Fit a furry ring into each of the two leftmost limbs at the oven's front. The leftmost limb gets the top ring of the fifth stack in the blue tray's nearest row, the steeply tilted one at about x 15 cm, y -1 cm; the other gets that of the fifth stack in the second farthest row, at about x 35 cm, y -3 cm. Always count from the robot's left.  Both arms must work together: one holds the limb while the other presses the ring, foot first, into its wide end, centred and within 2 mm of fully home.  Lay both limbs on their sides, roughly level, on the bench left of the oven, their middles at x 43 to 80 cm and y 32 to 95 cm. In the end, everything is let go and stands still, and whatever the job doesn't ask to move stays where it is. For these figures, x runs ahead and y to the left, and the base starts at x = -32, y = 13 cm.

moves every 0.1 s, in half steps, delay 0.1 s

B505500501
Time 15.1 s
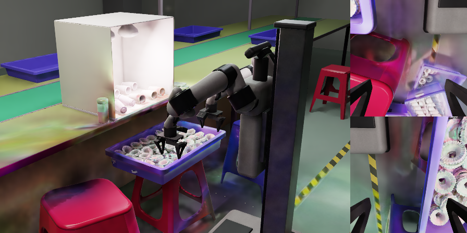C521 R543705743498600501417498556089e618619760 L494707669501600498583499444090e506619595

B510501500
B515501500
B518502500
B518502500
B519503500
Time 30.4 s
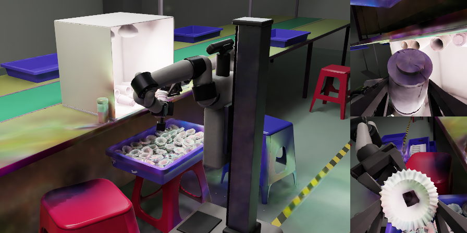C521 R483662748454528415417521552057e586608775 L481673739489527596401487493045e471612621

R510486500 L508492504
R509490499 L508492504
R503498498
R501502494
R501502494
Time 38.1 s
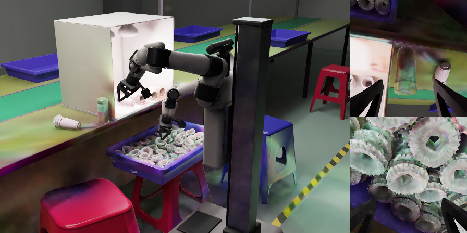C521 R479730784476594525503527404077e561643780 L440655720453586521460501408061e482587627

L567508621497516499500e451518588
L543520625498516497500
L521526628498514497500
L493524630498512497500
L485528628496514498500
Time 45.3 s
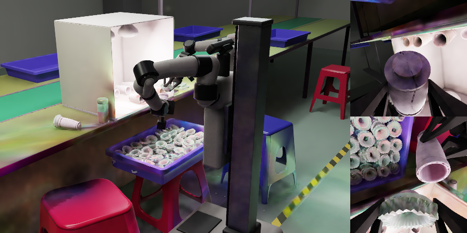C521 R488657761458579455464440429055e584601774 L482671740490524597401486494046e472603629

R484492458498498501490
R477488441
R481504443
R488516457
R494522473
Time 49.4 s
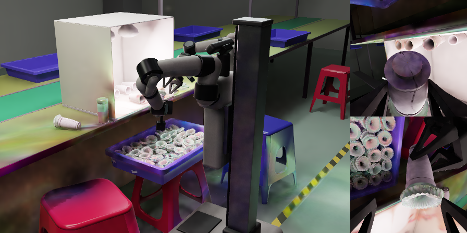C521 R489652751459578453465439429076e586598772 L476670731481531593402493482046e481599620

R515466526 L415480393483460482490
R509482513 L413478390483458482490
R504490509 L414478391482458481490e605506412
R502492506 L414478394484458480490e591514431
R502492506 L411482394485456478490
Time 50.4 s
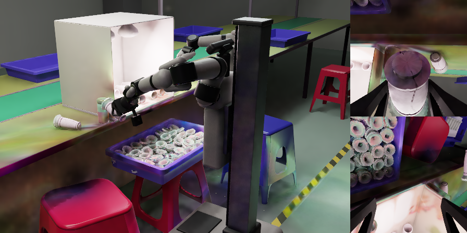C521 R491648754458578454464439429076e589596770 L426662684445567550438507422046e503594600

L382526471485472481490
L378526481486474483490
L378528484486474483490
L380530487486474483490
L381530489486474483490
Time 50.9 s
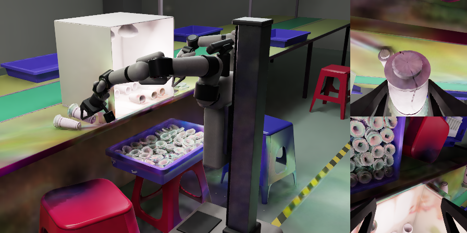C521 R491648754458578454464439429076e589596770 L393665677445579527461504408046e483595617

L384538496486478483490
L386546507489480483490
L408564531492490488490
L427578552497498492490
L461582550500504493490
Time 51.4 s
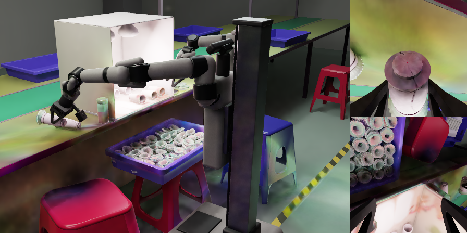C521 R491648754458578454464439429076e589596770 L363672679447584513476500403046e465607641

L489578537500504493490
L501560516498502494490
L505544497
L504522495
L499508496
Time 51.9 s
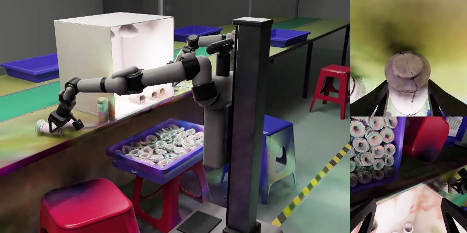C521 R491648755458578454464439429076e589596770 L362684685450586513473499404046e460616655

L498502497
L499504498
L499504496
L499504496
L499502496
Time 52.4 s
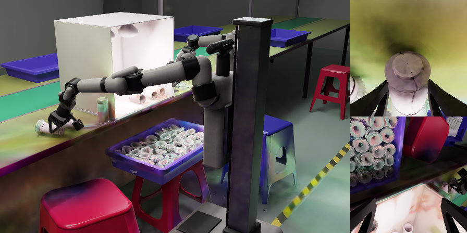C521 R491648755458578454464439429076e589596770 L362684685450586514473500404046e460616655

hold
L501502497500500500518
L499500498500500500518
L500498500502500499516
hold
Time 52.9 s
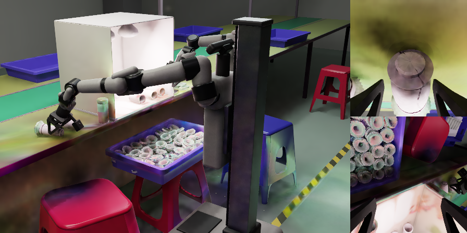C521 R491648755458578454464439429076e589596770 L361683684450585514474501403062e460616654

L507498500
L511492498
L521460495
L526426492
L527400489502498506500
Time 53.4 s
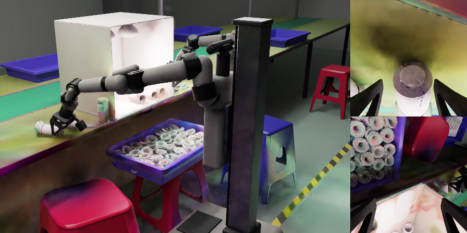C521 R491648755458578454464439429076e589596770 L368681684454588514472501404062e462611650

L528396481500496507500
L523422484499498506500
L512446489
L504474495
L501490502
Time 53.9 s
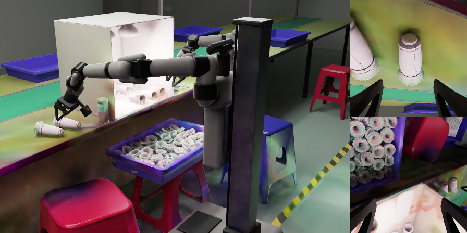C521 R491648755458578454464439429076e589596770 L373666681451586514474501403062e468601640

L501494502
L500494500
L501494502
L501494502
L501494502
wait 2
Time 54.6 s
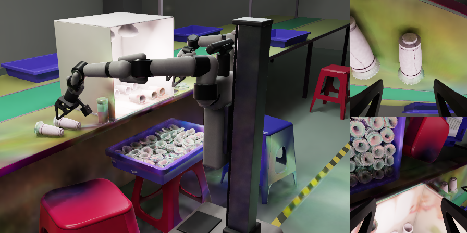C521 R491648755458578454464439429076e589596770 L373665681451586513474500404062e468600639

hold
hold
hold
hold
hold
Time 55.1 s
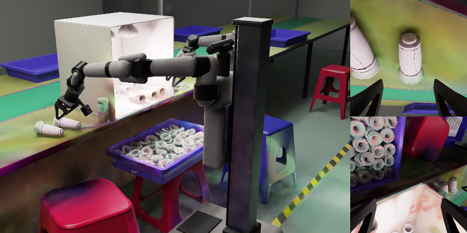C521 R491648755458578454464439429076e589596770 L373665681451586513474500403062e468600639

hold
hold
hold
hold
hold
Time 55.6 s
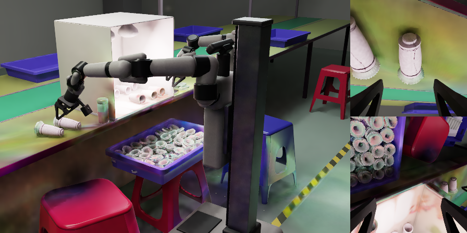C521 R491648755458578454464439429076e589596770 L373665681451586513474500403062e468600639

done
